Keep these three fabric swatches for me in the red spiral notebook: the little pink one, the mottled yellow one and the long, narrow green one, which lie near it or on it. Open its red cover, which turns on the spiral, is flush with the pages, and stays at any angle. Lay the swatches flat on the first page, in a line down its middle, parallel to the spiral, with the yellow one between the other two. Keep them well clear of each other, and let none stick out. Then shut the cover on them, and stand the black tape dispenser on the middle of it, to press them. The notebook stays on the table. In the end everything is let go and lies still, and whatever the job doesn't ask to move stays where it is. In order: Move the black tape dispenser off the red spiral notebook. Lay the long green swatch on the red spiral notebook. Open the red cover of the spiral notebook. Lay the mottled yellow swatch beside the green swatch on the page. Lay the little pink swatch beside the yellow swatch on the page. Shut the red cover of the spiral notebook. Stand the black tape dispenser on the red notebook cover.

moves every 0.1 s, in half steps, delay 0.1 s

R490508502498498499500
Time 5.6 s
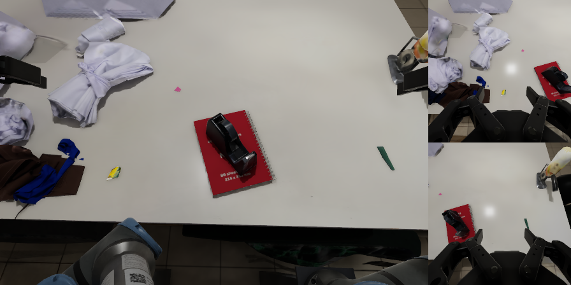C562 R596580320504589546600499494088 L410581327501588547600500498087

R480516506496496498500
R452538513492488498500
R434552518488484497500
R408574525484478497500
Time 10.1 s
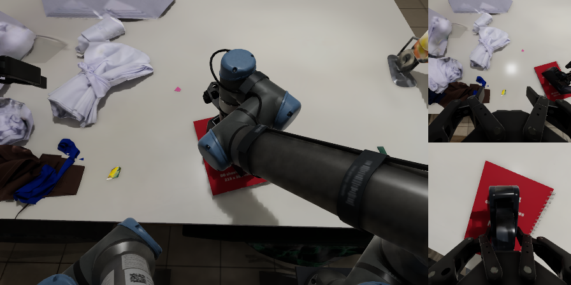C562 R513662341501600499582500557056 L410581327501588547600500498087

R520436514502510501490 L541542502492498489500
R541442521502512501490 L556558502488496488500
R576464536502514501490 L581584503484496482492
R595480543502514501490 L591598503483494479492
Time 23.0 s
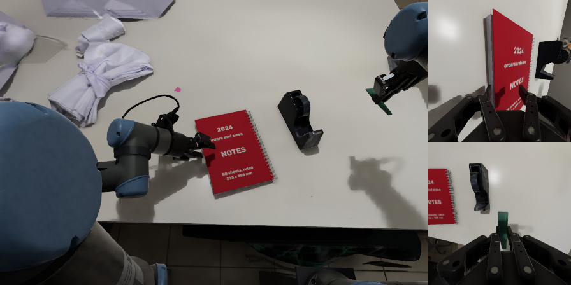C562 R611620346500600500597500525018 L496673336569571518568429518061

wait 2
L508502502
L515502505
L515500505
L505500503
L501488498
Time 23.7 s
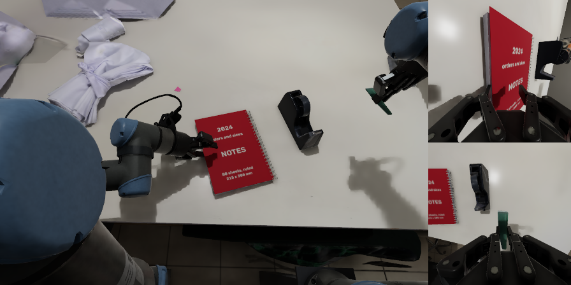C562 R611619346500600500597500525018 L498674336569570518568429518061

L503478499
L504460500
L505452503
L512438503
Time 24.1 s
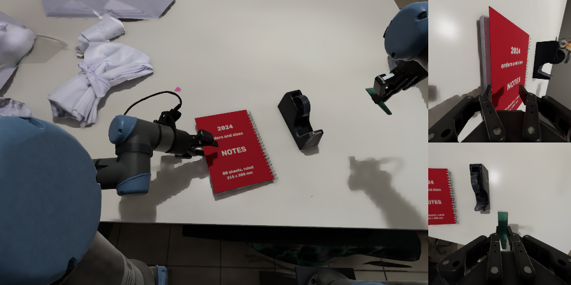C562 R611619346500600500597500525018 L498669336569571518568429518061

L515430505
L528416507500502504500
L538410509498502508500
L559404515497500521500
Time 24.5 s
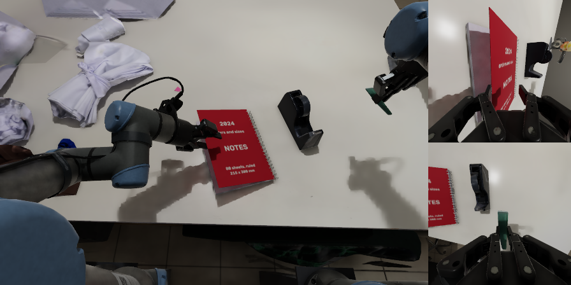C562 R611619346500600500597500525018 L502656337568572517569430518061

L573406519493500530500
L591410523491500538500
L597422524491500538500
L610438525491500538500
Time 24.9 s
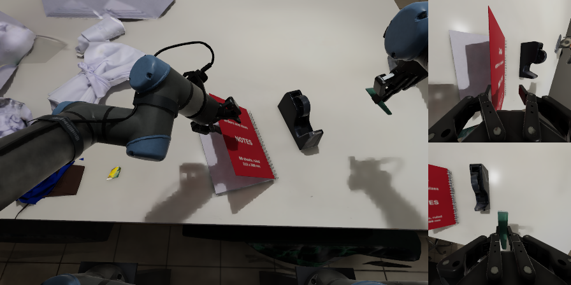C562 R611619346500600500597500525018 L518638342550585513583448522061

L613450527491500538500
L620466528488500539500
L621478529490500540500
L623496530491500538500
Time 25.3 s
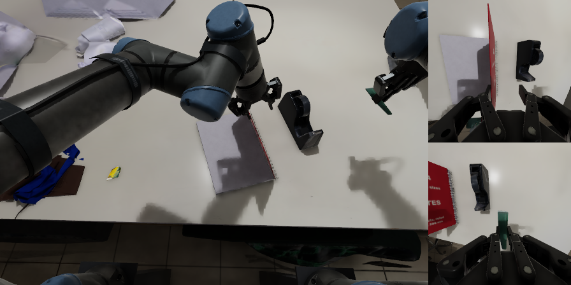C562 R611619346500600500597500525018 L536631346531595508592468524061

L623506530491500538500
L609520527491500533500
L597524524492500531500
L566526516494500522500
